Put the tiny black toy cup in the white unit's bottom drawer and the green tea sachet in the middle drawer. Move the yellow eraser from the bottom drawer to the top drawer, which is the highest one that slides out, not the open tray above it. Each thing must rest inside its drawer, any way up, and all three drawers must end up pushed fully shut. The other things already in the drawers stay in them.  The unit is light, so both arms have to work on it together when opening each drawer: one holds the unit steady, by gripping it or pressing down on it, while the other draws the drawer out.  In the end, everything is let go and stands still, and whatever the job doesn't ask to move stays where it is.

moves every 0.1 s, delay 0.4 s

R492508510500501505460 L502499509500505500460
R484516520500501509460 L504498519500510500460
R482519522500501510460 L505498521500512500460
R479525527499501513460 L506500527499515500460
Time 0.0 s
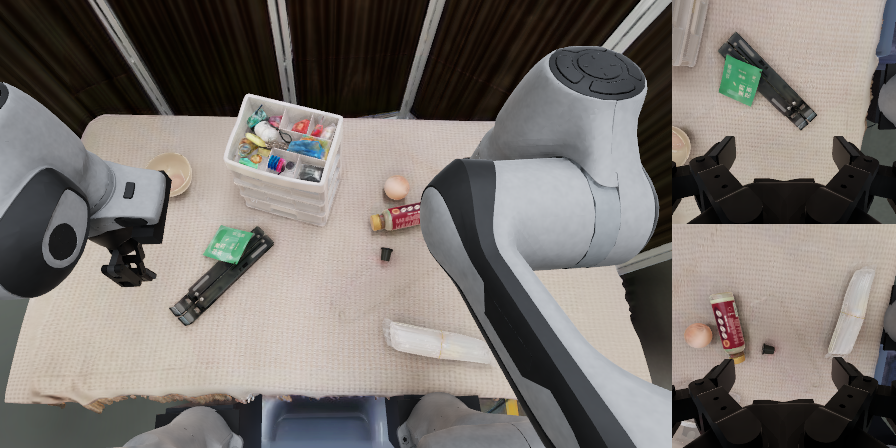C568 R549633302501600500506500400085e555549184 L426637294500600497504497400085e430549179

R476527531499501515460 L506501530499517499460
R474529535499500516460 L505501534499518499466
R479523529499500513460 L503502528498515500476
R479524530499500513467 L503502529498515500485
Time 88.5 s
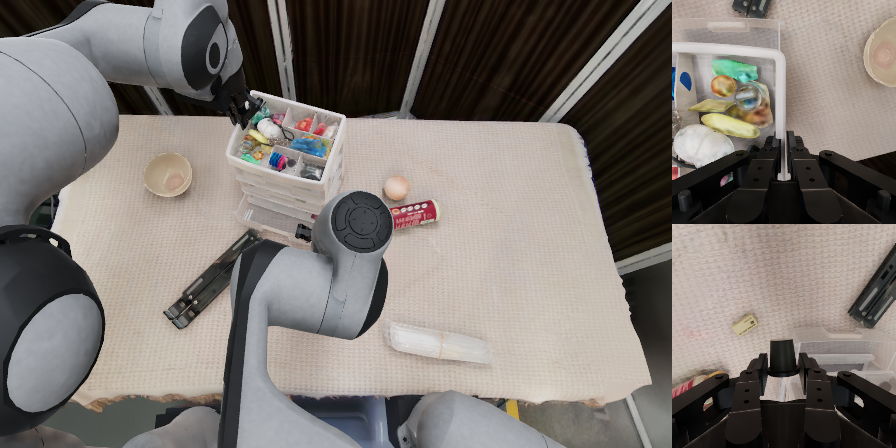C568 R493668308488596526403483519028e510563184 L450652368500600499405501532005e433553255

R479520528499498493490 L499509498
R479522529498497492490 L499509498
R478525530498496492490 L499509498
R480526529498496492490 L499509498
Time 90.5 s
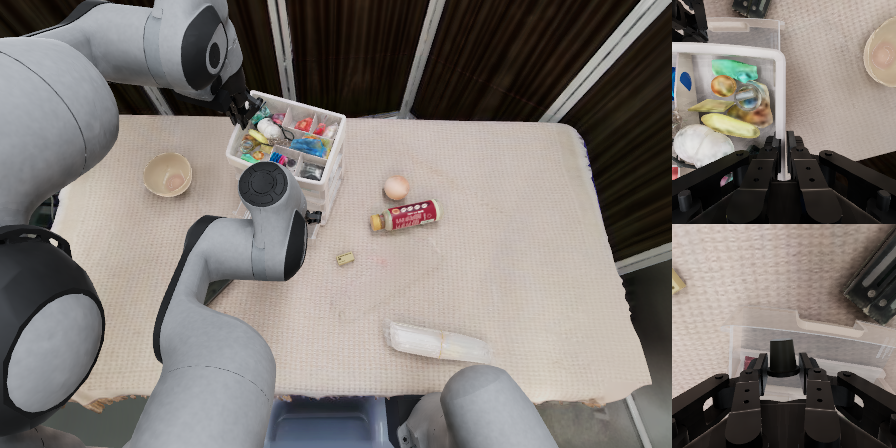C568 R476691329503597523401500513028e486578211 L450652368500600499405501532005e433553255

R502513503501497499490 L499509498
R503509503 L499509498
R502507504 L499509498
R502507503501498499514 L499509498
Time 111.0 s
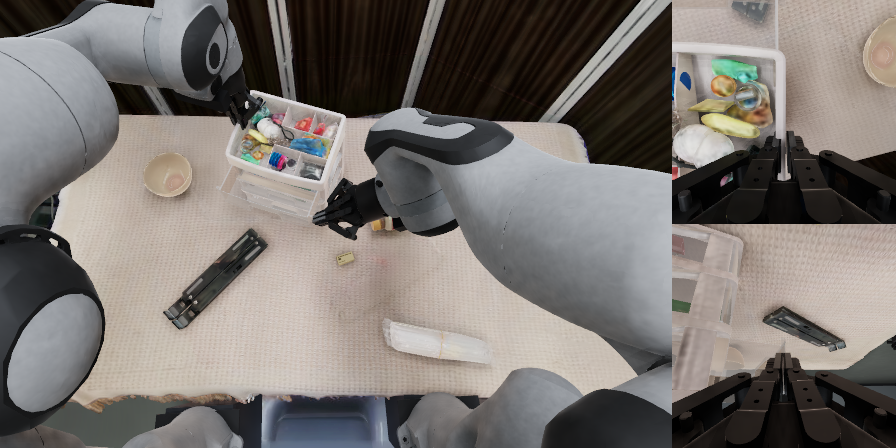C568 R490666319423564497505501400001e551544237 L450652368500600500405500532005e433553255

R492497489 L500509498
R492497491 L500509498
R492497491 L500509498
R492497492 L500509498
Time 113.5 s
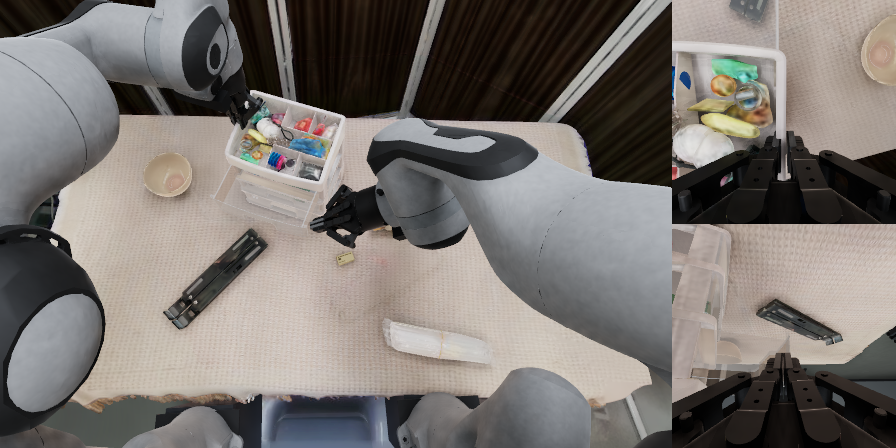C568 R490664315422562499502501400001e557543233 L449652368499600500405500532005e433553255

R516515486489517482499 L500509497
R519516488489518482499 L500509497
R521519490489519482499 L500509497
R522521490489519482499 L500509497
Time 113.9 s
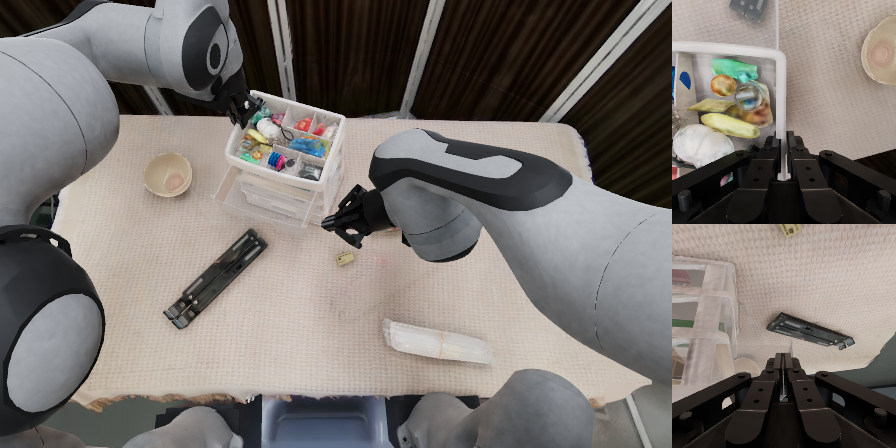C568 R495662315429570506485493401001e564543227 L449652368499600500405500532005e433553255

R523523490489519482499 L500509497
R523525491489519482499 L500509497
R523528491489520482540 L500509497
R523531492488520482540 L500509497
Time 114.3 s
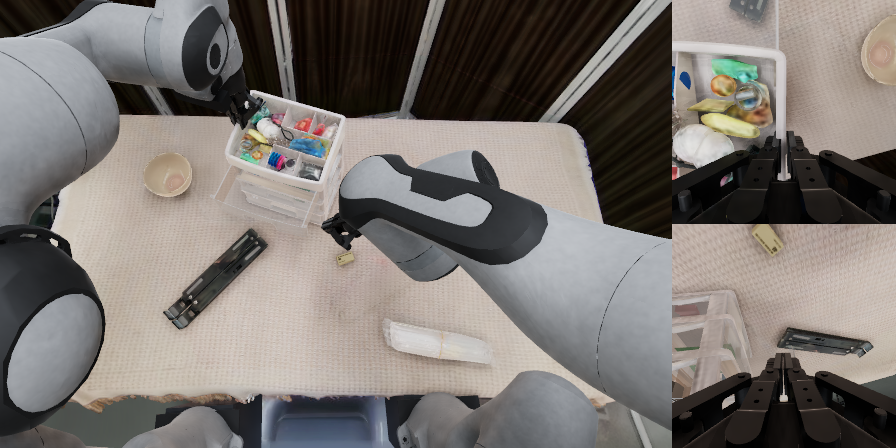C568 R495663314441580510466487407001e565542223 L449652368499600500405500532005e433553255

R524536493488520481540 L500509497
R524539494488520481540 L500509497
R523543495489520480530 L500509497
R522546495489520481521 L500509497
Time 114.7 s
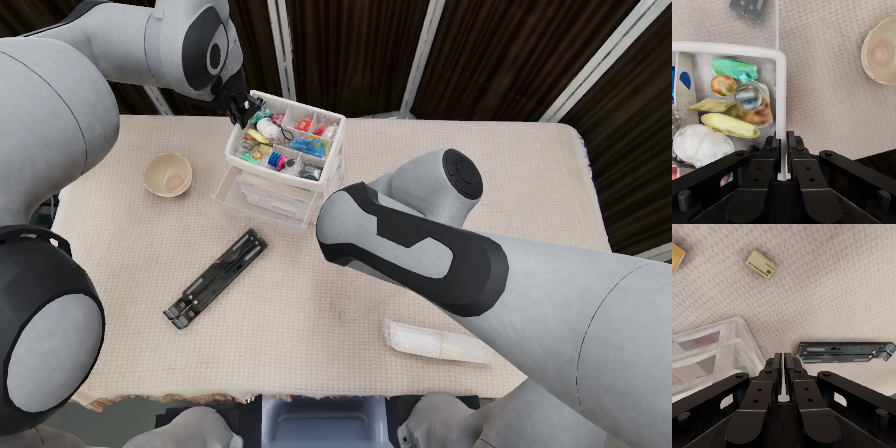C568 R497664313454588512446484417008e562542221 L449652368499600500405500532005e433553255

R521548496489520481512 L500509497
R519547497489519482500 L500509497
R517541499491514485500 L500509497
R516539499491512487500 L500509497
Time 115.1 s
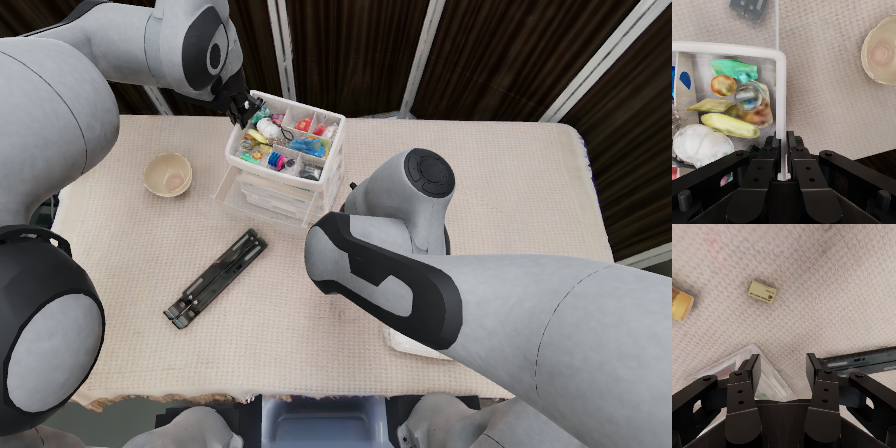C568 R499669312470595511428485432046e556541222 L449652368499600500405500532005e433553255

R516536498492510488500 L500509497
R516534497492508489500 L500509497
R516532496492507489500 L500509497
R516529495492505490500 L500509497
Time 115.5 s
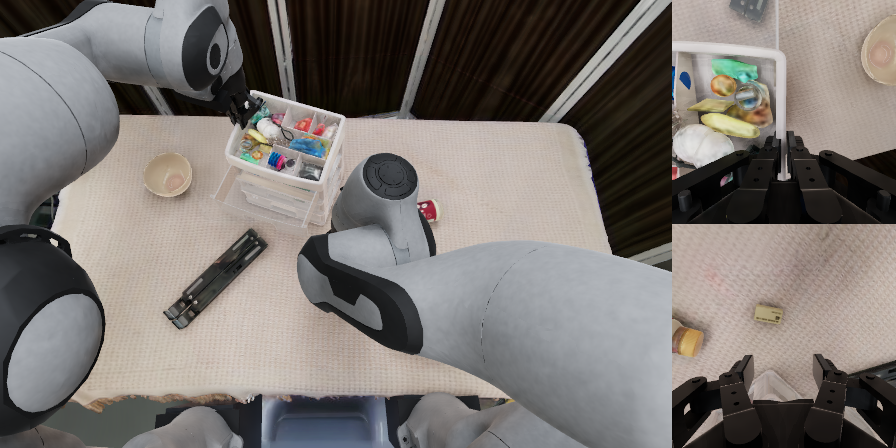C568 R501676312484598509416491447053e550542227 L449652368499600500405500532005e433553255

R517528495493505490500 L500509497
R517528495493505491500 L500509497
R517528494493505491500 L500509497
R517526494493503492500 L500509497
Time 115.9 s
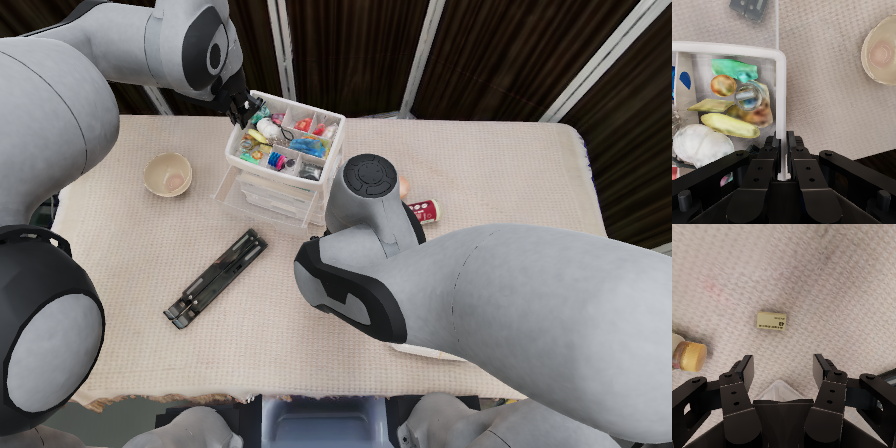C568 R501681312490599507411494455053e547543231 L449652368499600500405500532005e433553255

R517523494494501493500 L500509497
R517521494494500493500 L500509497
R517519494494500494500 L500509497
R517518494495500494500 L500509497
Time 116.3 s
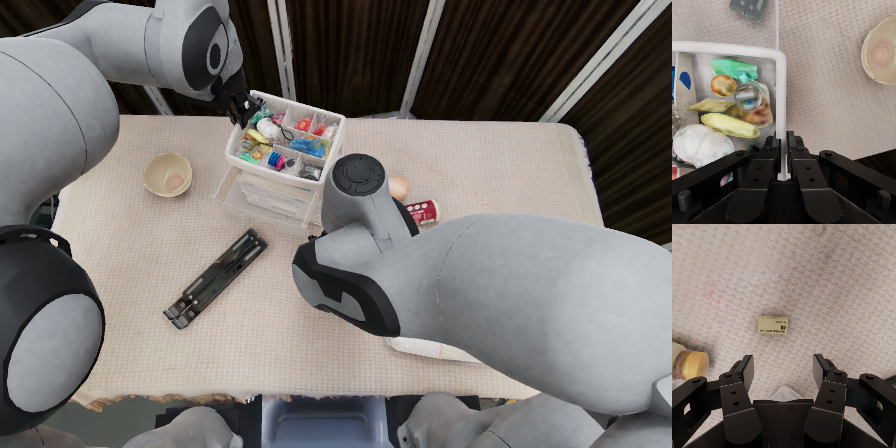C568 R501683312494600505408497461053e545543234 L449652368499600500405500532005e433553255

R517518494495499494500 L500509497
R514516495496499495500 L500509497
R509512496497500497500 L500509497
R503506498 L500509497
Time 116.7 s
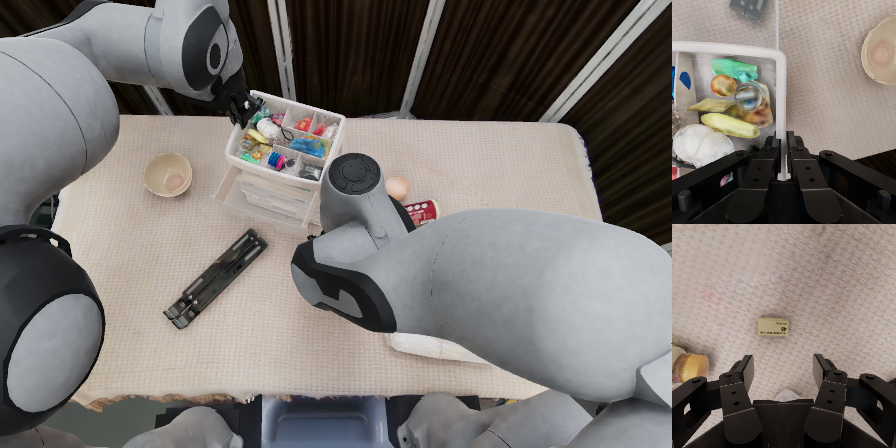C568 R501684312496600504408498462053e544544236 L449652368499600500405500532005e433553255

L500509497
R499498500 L500509497
R499497500 L500509497
R500497500 L500509497
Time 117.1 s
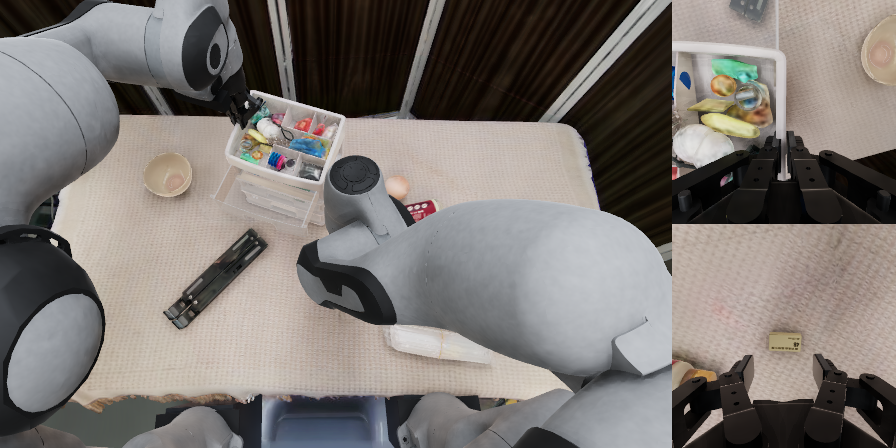C568 R505689311500600500408500462053e543544238 L449652368499600500405500532005e433553255

R501498499 L500509497
R501498499 L500509497
R501498499 L500509497
R501498499 L500509497
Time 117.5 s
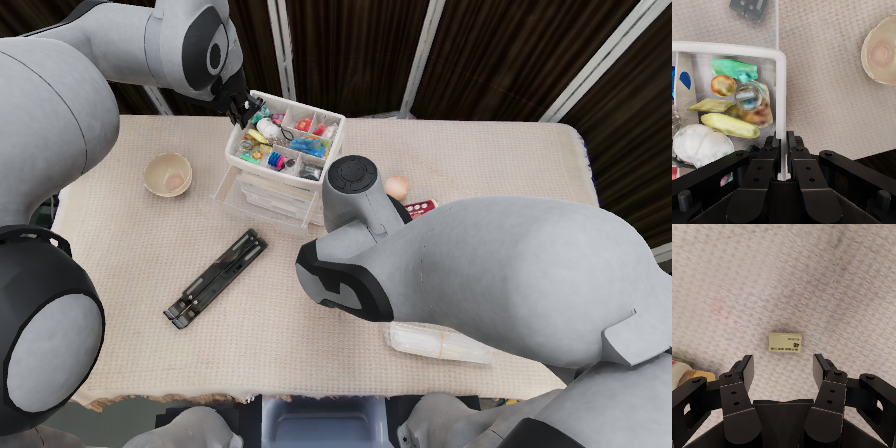C568 R505689311501600500408500462053e543545239 L450652368499600500405500532005e433553255

R501498499 L500509497
R501498499 L500509497
R501503498500504500500 L500509497
R501508498500508500500 L500509497
R501514498500508500500 L500509497
R501519498500507500500 L500509497
R500525499500504500500 L500509497
R499529500 L500509497
R499532501 L500509497
R498533502 L500509497
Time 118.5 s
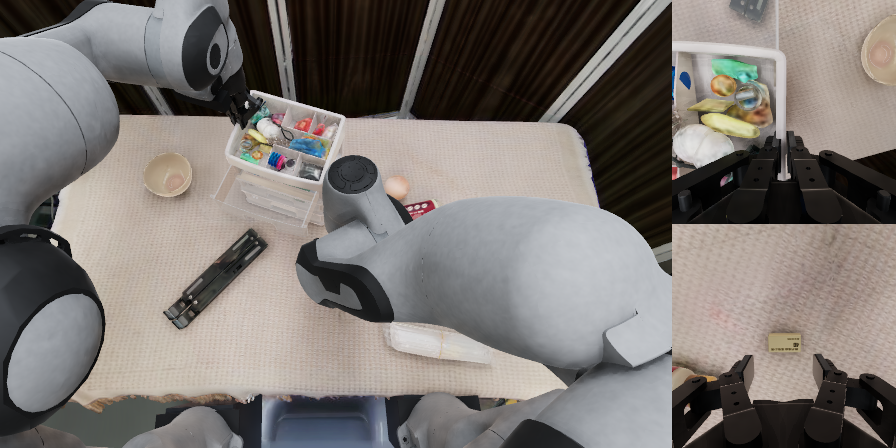C568 R505690311501600499405501467053e542545239 L450652368499600500405500532005e433553255

R498532502 L500509497
R497531502 L500509497
R497524503 L500509497
R496517504 L500509497
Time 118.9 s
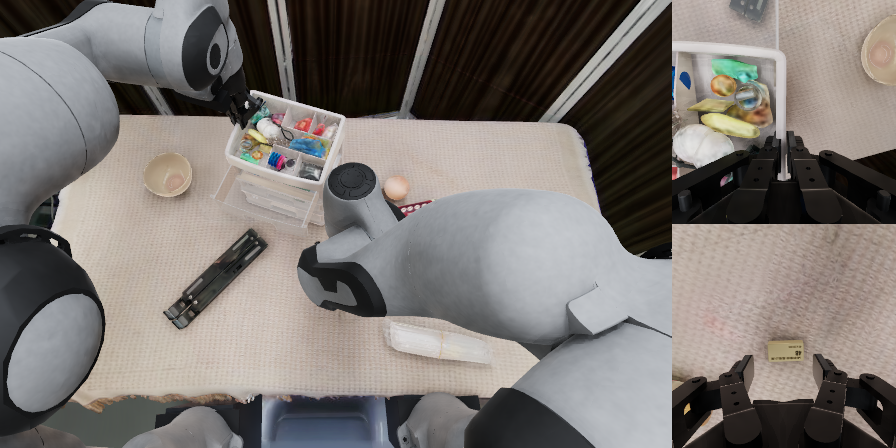C568 R506695310501600499405501470053e540546243 L450652368499600500405500532005e433553255

R496512504 L500509497
R495508505 L500509497
R495507505502501502460 L500509497
R495507505502501502460 L500509497
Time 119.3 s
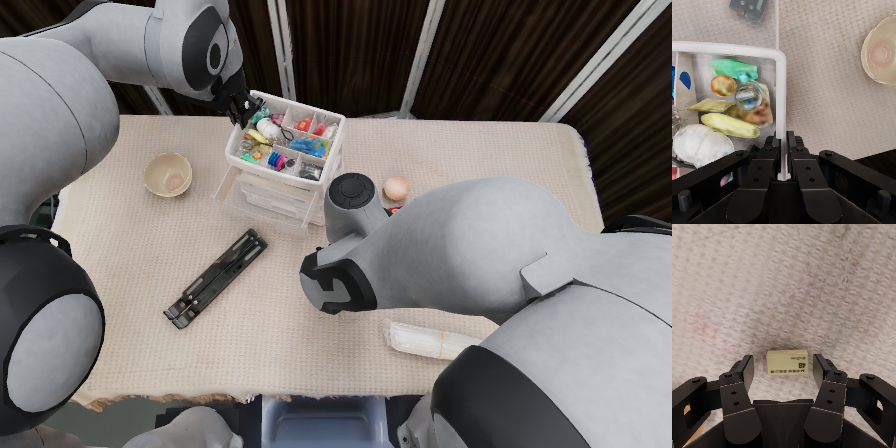C568 R506701309502600498405501469053e538548248 L450652368499600500405500532005e433553255

R496507504501500501460 L500509497
R498506502500499500460 L500509497
R499504501500499500463 L500509497
R499504501500499500463 L500509497
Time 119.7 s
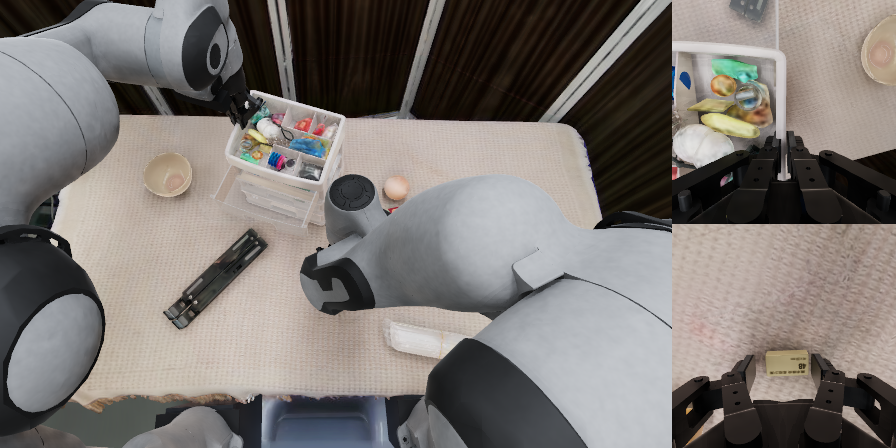C568 R506702310501600499405501470045e537549249 L450652368499600500405500532005e433553255

R499504501500499500463 L500509497
R499504501 L500509497
R499504501 L500509497
R499504501 L500509497
